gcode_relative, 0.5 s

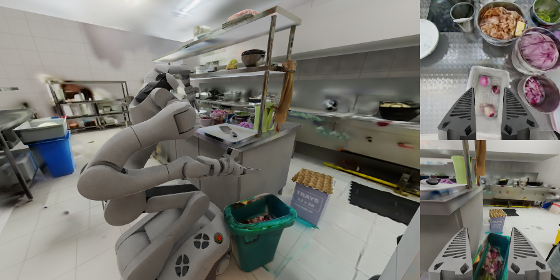R 346 -264 -74, 94 -1 -35, 0 -100 3, 119. L 560 545 129, 32 -1 -95, -5 -100 -1, 85. Camera -283 -690 352, 60 72 -34, 77 -64 -1

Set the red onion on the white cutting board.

T2 G91 G1 X27.5 Y13.0 Z-24.3 A9.3 B-1.5 C-4.4 S65.8
